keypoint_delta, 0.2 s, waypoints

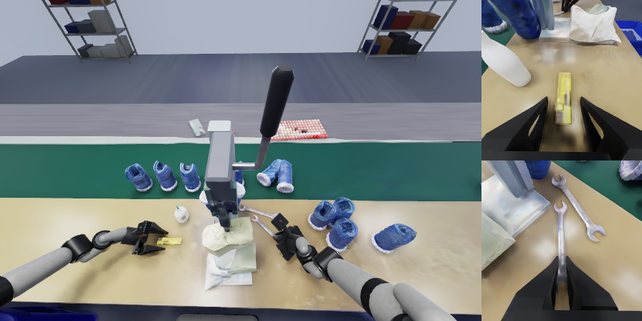R 125 725 241, -44 76 47, 74 1 67, 13. L -303 724 229, 82 57 3, 4 0 -100, 54. Camera 739, -1 76 65, 100 2 0

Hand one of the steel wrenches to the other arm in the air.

R502472496511499510492499492 L496474497502499495501500504
